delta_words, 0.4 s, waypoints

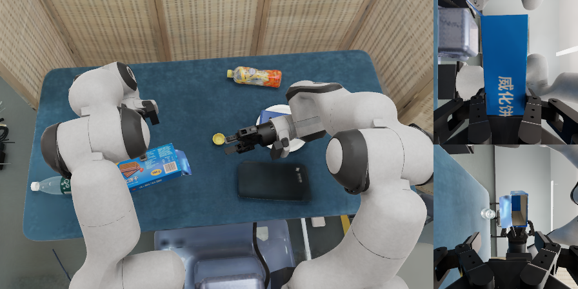R 42 980 433, -95 3 -30, -3 -100 0, 75. L -215 951 375, 34 -1 -94, -1 -100 1, 42. Camera 1151, 1 91 41, 100 -1 0

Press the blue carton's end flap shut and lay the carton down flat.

R left 80 up 2 near 32 ccw 2 tipleft 2 close 1 L right 0 tipaway 0 close 40
